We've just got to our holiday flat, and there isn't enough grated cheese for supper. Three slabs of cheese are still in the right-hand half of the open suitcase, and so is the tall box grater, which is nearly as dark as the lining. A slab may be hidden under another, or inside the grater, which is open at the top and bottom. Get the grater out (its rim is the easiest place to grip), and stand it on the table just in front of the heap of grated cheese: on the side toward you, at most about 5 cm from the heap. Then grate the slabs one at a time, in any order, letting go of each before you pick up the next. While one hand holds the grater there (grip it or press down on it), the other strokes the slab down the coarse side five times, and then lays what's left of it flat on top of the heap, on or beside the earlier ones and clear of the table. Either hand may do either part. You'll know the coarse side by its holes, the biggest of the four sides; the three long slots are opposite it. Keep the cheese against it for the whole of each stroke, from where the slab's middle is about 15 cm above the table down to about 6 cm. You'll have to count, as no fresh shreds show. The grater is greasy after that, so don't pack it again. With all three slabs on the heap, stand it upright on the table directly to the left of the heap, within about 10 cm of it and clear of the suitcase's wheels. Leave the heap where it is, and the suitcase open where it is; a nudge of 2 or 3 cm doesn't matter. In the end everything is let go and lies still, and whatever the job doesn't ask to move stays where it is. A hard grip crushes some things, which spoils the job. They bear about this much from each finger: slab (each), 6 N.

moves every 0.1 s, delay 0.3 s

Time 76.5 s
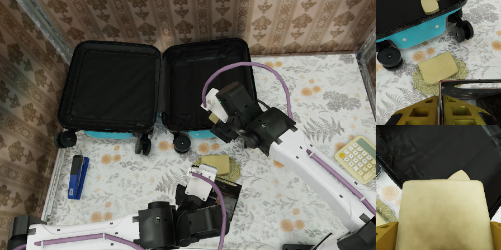C565 R512671334479580557560465572074 L494676292527564572593500464002

R548514422503479475500 L498508497499502505499
R547522422503481473500 L498508497499502505499
R539529421503481474500 L498508497499501505499
R535533422504482475500 L498508497499501505499
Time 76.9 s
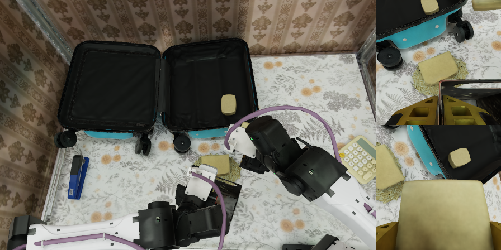C565 R526666311480578559537451578074 L494676292527564572593500464002

R524535425506479477500 L498508497499502505499
R517535429508479479500 L498508497499501505499
R505534432512477481500 L498508497499501505499
R496532437518476483500 L498508497499502505499
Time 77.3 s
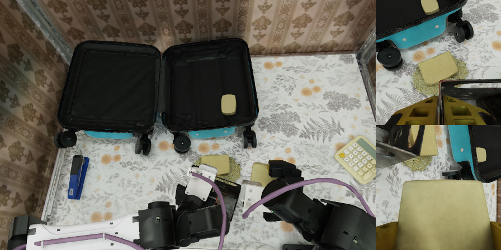C565 R532669284476577559507441580074 L494676292527564572593500464002

R479528448528478487500 L498508497499502505499
R463525458537479491500 L498508497499501505499
R457518485540488497500 L498508497499501505499
R452511504538493503500 L498508497499501505499
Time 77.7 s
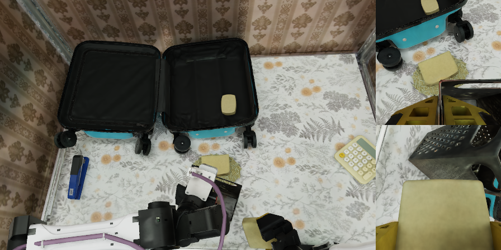C565 R525676255460577550469437571074 L494676292527564572593500464002

R457503521534498505500 L498508497499501505499
R462501528534499502500 L498508497499502505499
R471502530532500499500 L498508497499502505499
R478504529530500497500 L498508497499501505499
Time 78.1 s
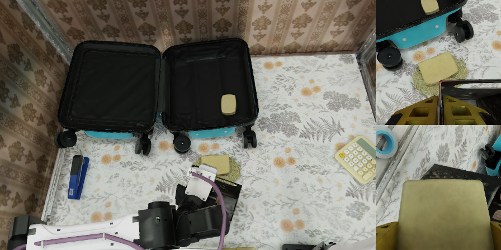C565 R510684243453564561459423549074 L494676292527564572593500464002

R486504528527500495500 L498508497499501505499
R491504528525501494500 L498508497499501505499
R498504527523501493500 L498508497499502505499
R503505527521502493500 L498508497499502505499
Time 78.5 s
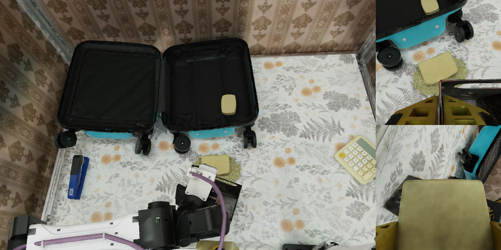C565 R498684248450550571464414536074 L494676292527564572593500464002

R509506526519502492500 L498508497499501505499
R512505526516503492500 L498508497499501505499
R513503522514503493500 L498508497499501505499
R513500518513503494500 L498508497499501505499
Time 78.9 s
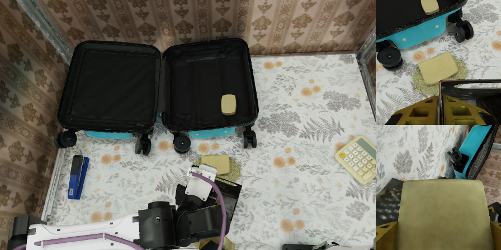C565 R494685253449543575465411527074 L494676292527564572593500464002

R513499514512502495500 L498508497499501505499
R513499513512503495500 L498508497499502505499
R514500514512503495500 L498508497499502505499
R515500514512503494500 L498508497499501505499
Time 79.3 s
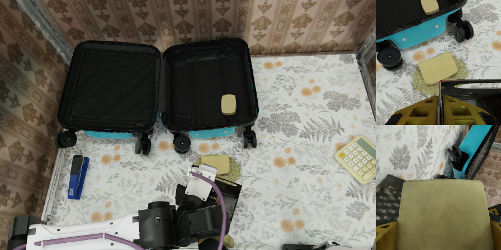C565 R494686255450542576463410524074 L494676292527564572593500464002

R513500512510503495500 L498508497499501505499
R509497509508503497500 L498508497499501505499
R506496507505502498500 L498508497499502505499
R505498505504501498500 L498508497499501505499
